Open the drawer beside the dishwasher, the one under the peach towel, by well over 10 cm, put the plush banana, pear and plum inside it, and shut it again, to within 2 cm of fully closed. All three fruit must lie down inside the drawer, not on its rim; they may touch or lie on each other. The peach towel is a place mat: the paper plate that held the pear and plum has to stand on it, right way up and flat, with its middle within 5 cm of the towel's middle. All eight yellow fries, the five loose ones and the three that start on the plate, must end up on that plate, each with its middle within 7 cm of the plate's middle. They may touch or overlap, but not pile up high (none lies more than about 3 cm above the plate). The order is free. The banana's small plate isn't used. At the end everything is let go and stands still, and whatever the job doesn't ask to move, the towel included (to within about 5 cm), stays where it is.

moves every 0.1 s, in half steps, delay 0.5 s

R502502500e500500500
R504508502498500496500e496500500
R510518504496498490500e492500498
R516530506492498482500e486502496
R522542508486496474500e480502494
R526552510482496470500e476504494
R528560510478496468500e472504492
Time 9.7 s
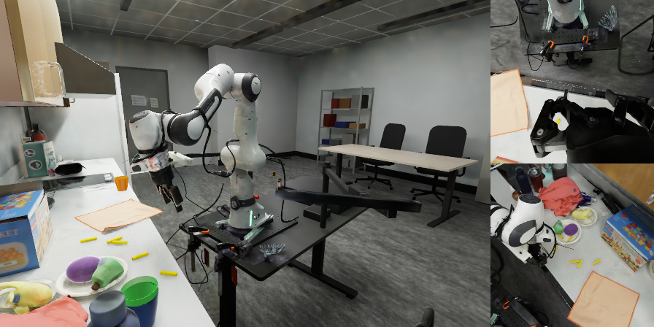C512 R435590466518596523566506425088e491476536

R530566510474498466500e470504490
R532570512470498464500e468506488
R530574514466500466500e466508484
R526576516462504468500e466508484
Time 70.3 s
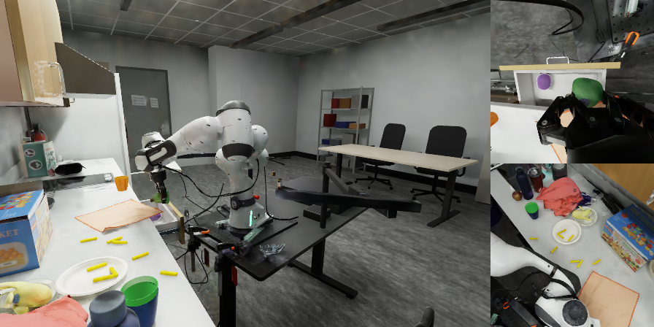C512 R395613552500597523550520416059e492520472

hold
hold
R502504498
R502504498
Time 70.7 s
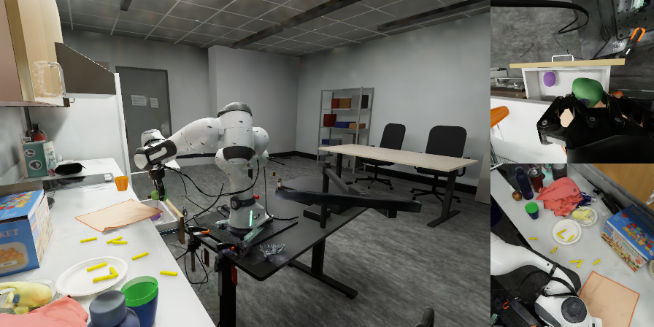C512 R393610552497597526549524416058e493521472

R502504498
R502504498
R502504498
R502504498
R502504498
R502504498
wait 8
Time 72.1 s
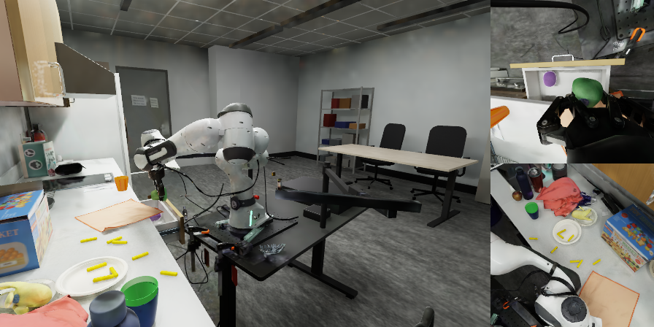C512 R393610552498597526549523416058e493522472

hold
R496518512
R494538522502500504490
R486560536502500506490
R479574546502500508490
R479580554502498508490
R473580558502496506490
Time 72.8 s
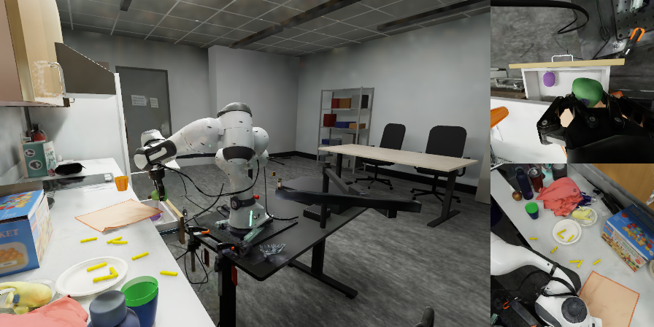C512 R393611552498597525549523416058e492521472

R463576556502492504490
R455572553502490504490
R451572553500490504490
R451574555500490504490
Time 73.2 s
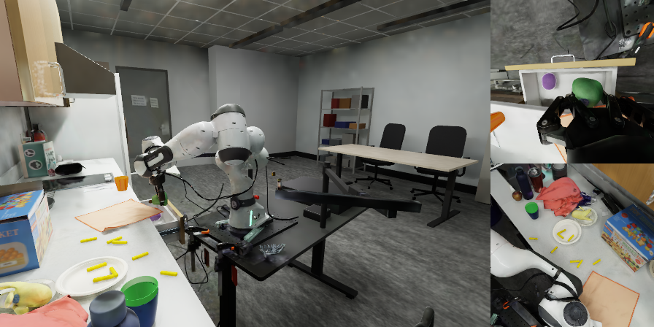C512 R392619556498596526548524416058e487523472

R453574559502490502490
R455576561504492502490
R457578561506494502490
R459582563508496502490
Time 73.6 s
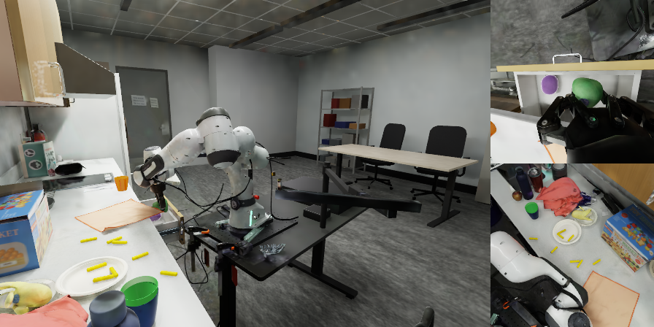C512 R388633564497596527550525417058e473526474

R467574560508496500490
R471568558508496500490
R479552550508496500490
R485540542508496502490
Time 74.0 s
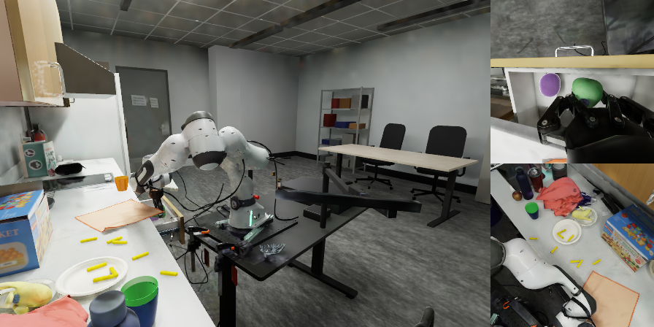C512 R382644570496597525552524418058e460530478

R492526532508496502520
R498516526508496502520
R502510522508498502520
R504506522506498502513
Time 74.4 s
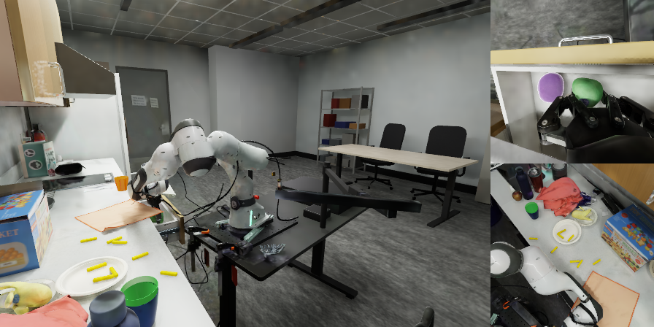C512 R378652575496597525552523418058e451536481

R506506522506498500505
R506506522506498500500
R508506520
R506504516
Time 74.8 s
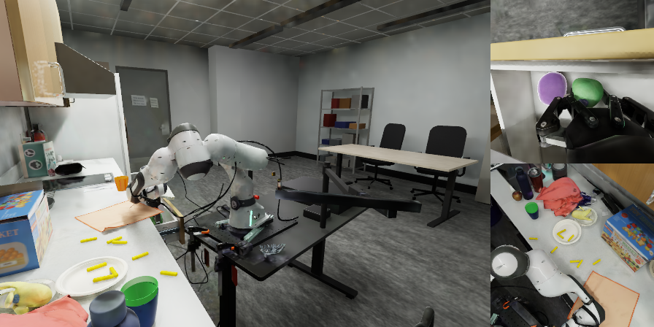C512 R376656577496596526553524418074e448540482

R504504508
hold
hold
R498498496
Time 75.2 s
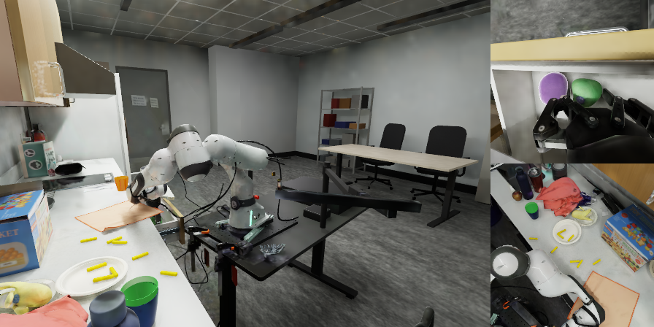C512 R376656579495596527553526419078e448541482

R518462476500498502500
R539428456502496502500
R561396435502494502500
R579378419502494500500
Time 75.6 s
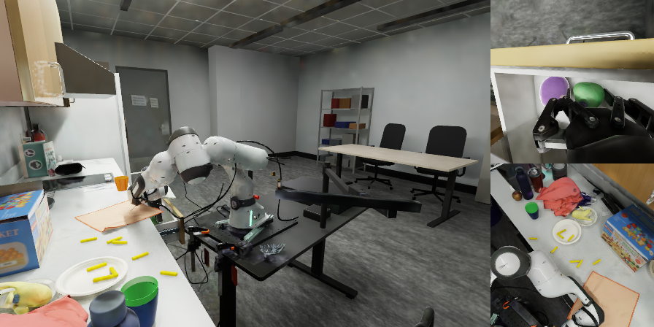C512 R377657580496596529553527420078e448542481

R595378405500498502500
R603386399500504502500
R607394399500510504500
R607400399500512504500
R605402403502512506500
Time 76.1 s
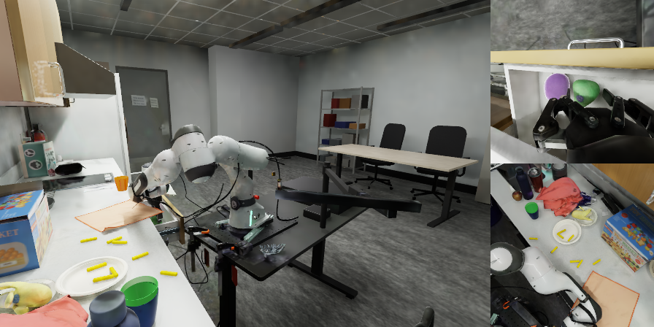C512 R378649577493594532555531423078e456539477

R603404407502512506500
R597408413504512506500
R591410423506514506500
R567436453506512504500
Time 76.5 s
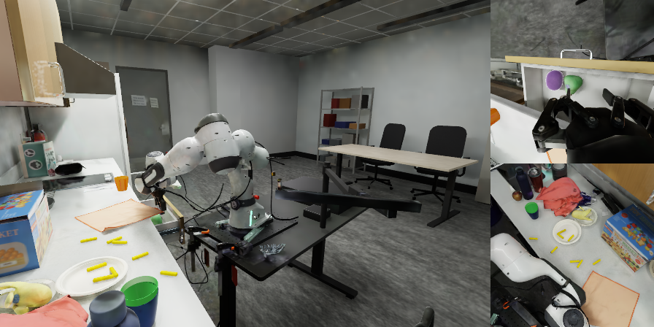C512 R387631564488593535555535425078e480530470

R546458481506510502500
R528478504504510500500
R520486516502510498500
R516490514500510498500
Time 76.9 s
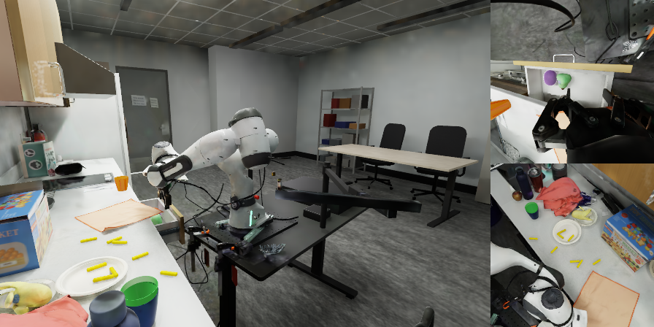C512 R399618549485592536552538424078e508526470

R514490508500508498500
R510492504500506498500
R506496500
R504498498
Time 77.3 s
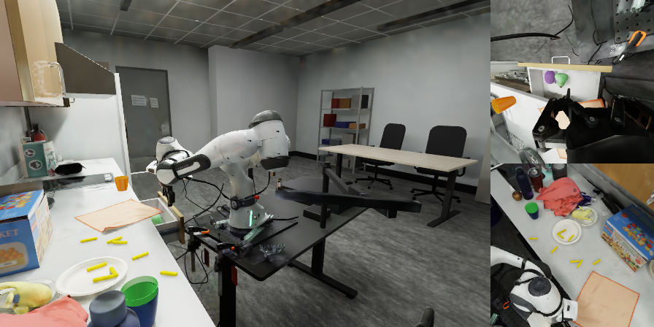C512 R404612543483591538550541424078e523528473

R502500496
R500500496
R500500496
R500500496
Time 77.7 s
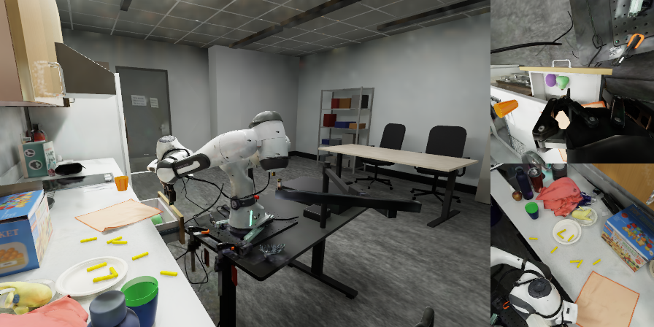C512 R406611545485591539548541422078e523529473

R500500496
hold
hold
hold
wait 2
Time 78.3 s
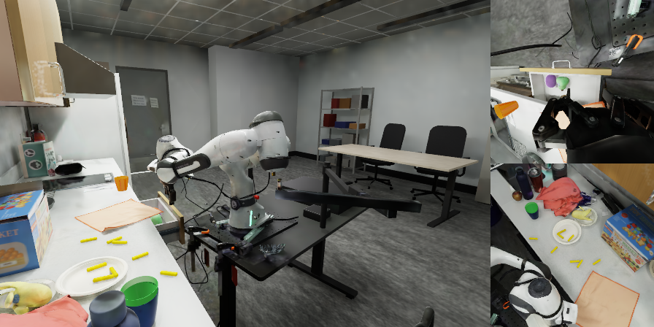C512 R406611545486591539548541422078e523529473

R496500496e498500498
R484500482498500502500e492502496
R465498458e484502494
R441498427496500506500e474504490
R417500397492500506500e462506486
R400502371490500508500e446508479
R386506349488500506500e432508475
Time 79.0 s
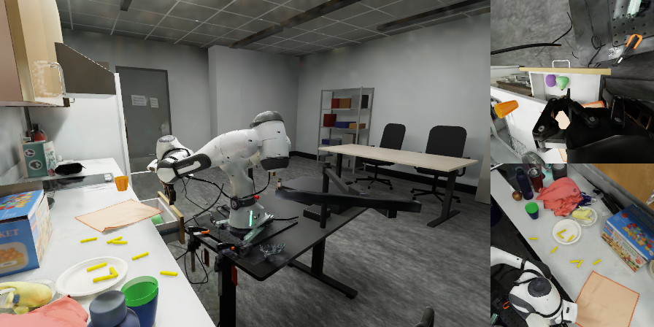C512 R406611544485591539548541422078e523529473

R376510326486500508500e420510475
R370514306482498506500e412510475
R371518286480498506500e406510477
R377520268476498504500e402510479
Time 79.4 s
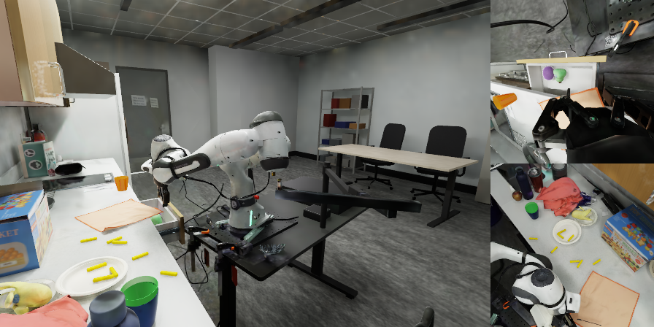C512 R399610534482591536547541422078e522529473

R385520255472498502500e398510483
R395518245470498500500e396510487
R407516239468498498500e394508491
R423512237466498496500e392508495
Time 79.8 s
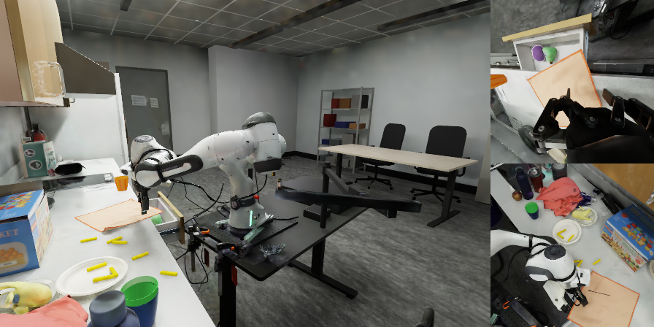C512 R381609505476592530546538420078e514531470

R439506239466498494500e392508499
R455500245464498492500e394508503
R469490256464498490500e396506507
R481484268464498488500e398506511
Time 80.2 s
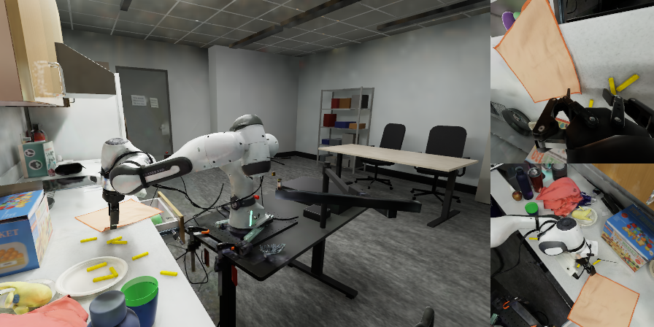C512 R368610473473594521546531417078e504532468

R493476284466496488500e400506513
R504470302468496486500e406504517
R512466320470496486500e412504519
R518462342472496484500e418502519
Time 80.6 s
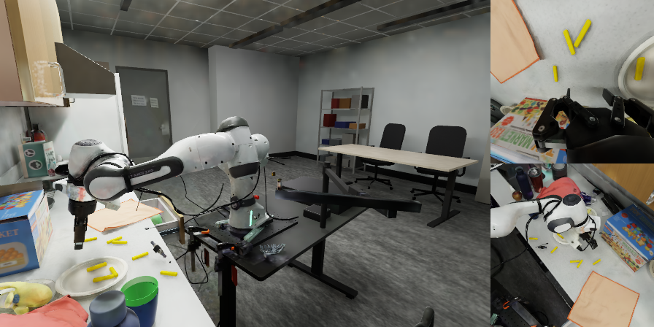C512 R361609432473596505546518413078e491534467

R522462364474496484500e426502519
R521464388476496486500e434500519
R519472412480496486500e446498517
R517482436484496486500e458498513
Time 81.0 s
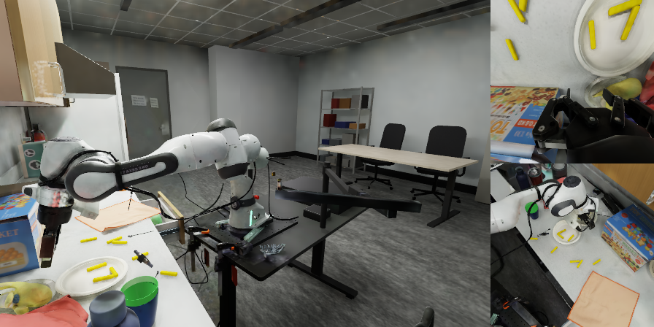C512 R360605407474596494547507412078e483535468

R512492460488496488500e466498512
R510498474490496490500
R510504482490496490500
R510506484492496490500
